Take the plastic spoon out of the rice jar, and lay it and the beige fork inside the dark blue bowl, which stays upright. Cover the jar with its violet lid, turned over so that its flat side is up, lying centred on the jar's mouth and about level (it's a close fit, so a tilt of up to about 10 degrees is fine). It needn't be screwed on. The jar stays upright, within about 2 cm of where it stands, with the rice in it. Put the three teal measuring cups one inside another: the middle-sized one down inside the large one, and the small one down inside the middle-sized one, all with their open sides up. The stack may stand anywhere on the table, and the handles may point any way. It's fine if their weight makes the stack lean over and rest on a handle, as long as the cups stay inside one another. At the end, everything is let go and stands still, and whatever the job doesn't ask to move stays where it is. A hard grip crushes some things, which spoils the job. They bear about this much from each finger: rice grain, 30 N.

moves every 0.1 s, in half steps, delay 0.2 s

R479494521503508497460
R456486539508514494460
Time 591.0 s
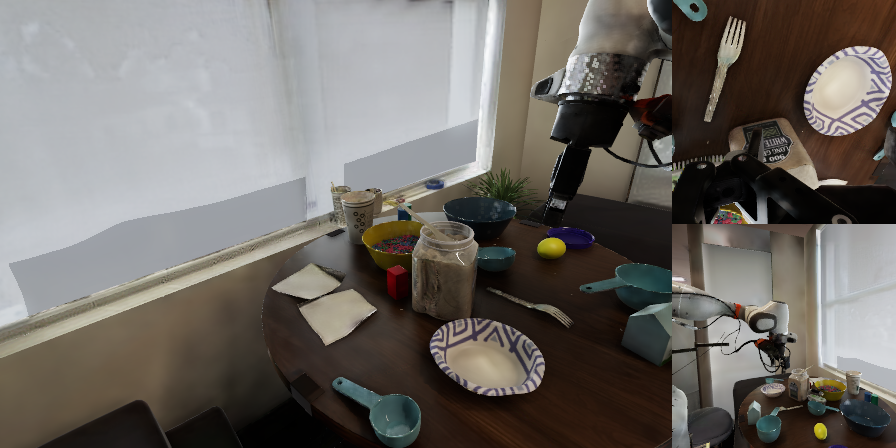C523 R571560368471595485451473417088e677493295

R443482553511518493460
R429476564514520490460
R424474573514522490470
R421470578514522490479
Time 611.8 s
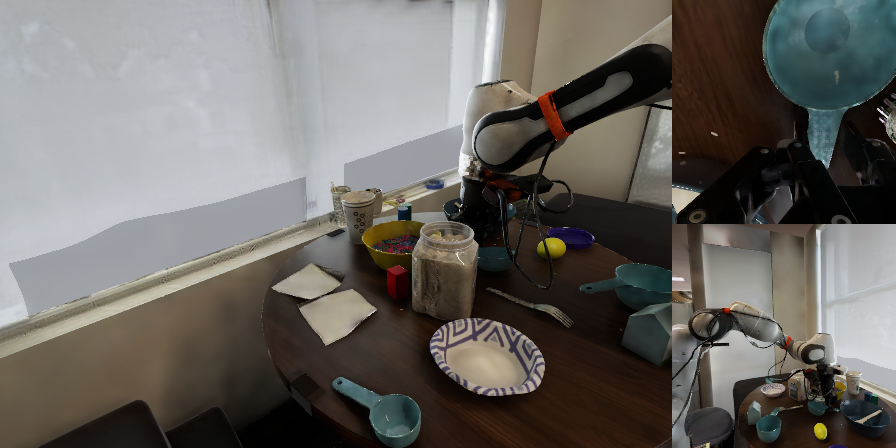C523 R569601431497600506409500459031e638501333

R500504500
hold
hold
R500504500499500502468
R500502500499500502468
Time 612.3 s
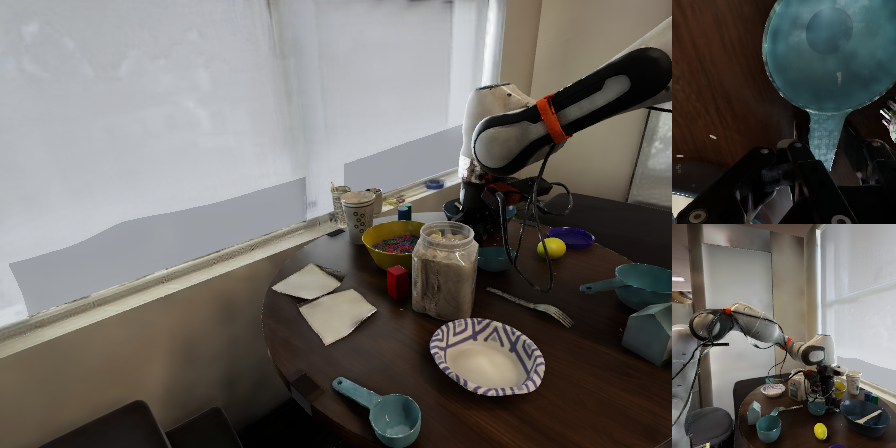C523 R569602431497600506409500459031e638501333

R500502500499500502472
R499502497497500501479
R499502497497500501479
R499502497497500501479
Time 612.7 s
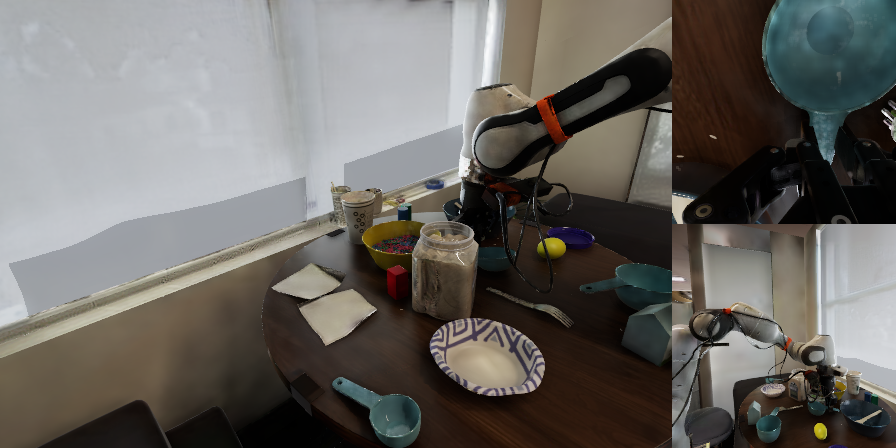C523 R569602431497600507409500459021e638501333

hold
hold
hold
hold
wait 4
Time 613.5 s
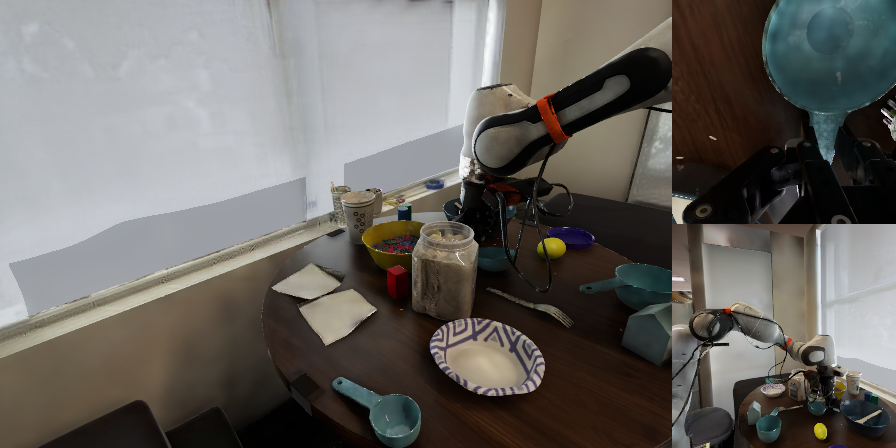C523 R569602431497600506408499460021e638501333

R511474491504506499490
R524448483507516498490
R548428469513532498490
R573410454520544496490
R590408442523548493490
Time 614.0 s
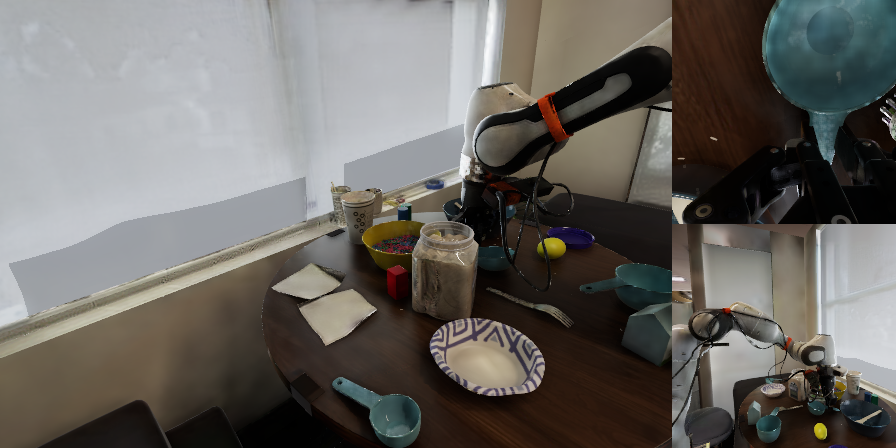C523 R570601431496600507407499463021e639500332

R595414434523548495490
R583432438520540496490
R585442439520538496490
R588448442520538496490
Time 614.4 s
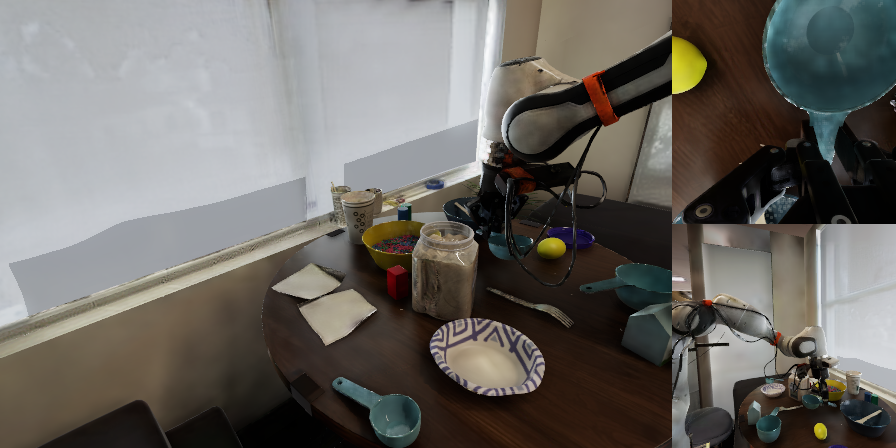C523 R579591426501599515401503484021e647495323

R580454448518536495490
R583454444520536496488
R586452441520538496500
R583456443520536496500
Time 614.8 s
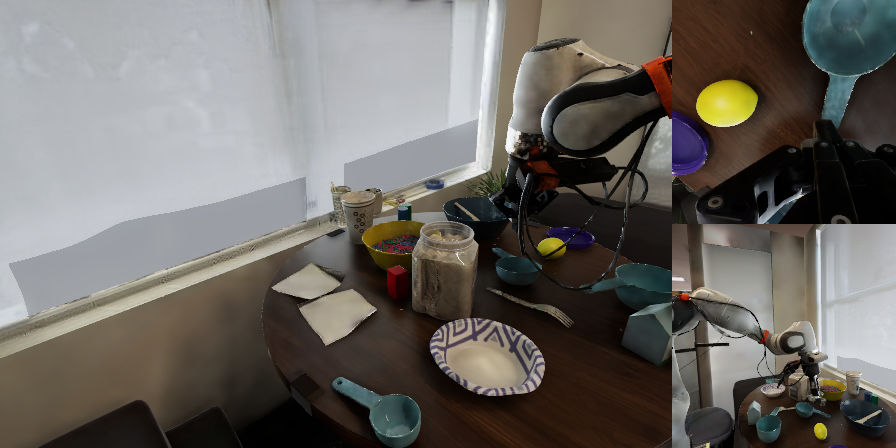C523 R589585420505598521400505501001e657492313

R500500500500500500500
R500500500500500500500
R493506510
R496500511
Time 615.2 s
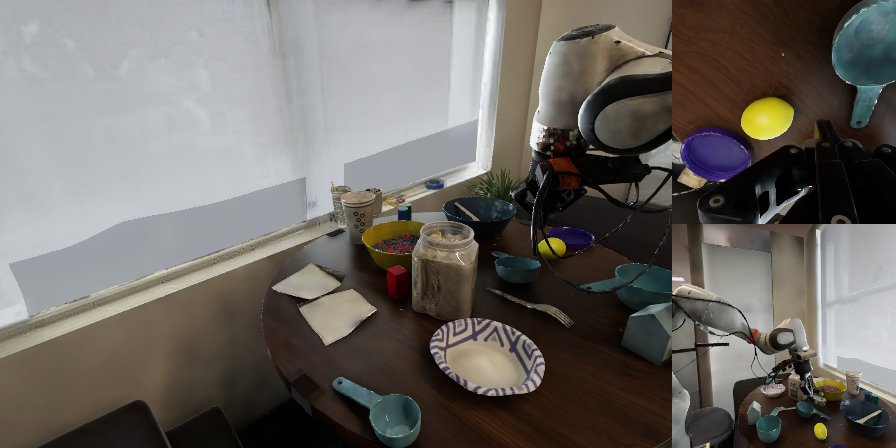C523 R596582414508597524401505512000e663492306

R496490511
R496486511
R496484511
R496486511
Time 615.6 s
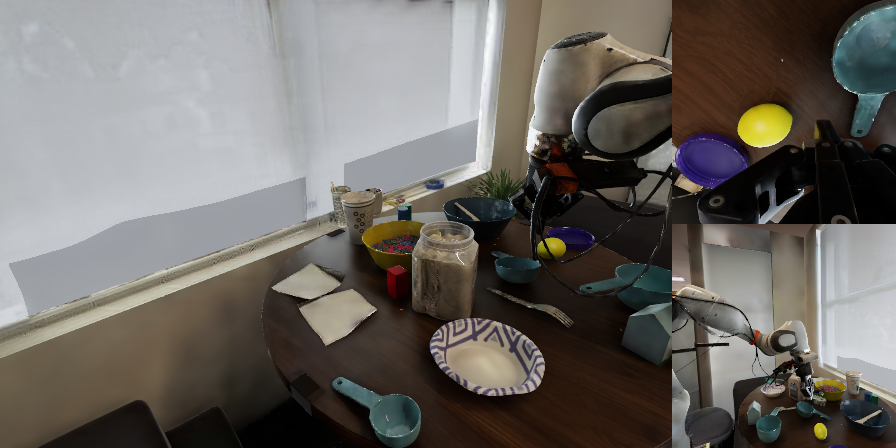C523 R595584414509597522401506511000e662492307

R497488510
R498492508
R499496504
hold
